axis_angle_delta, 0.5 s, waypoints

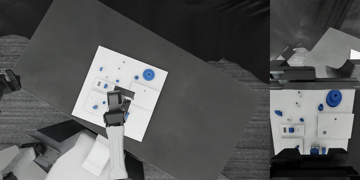R 349 -11 72, 20 6 -98, 14 -99 -3, 29. L 274 451 221, 60 44 -67, 57 -82 -3, 74. Camera 442 -57 1194, 4 2 -100, 47 -88 0

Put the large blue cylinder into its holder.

right position: -0.2 -0.2 -1.0; rotation: -0.62 0.52 -0.59 1.7; gripper: 1.6
left position: 0.0 0.0 0.0; rotation: -0.90 0.44 -0.02 0.1
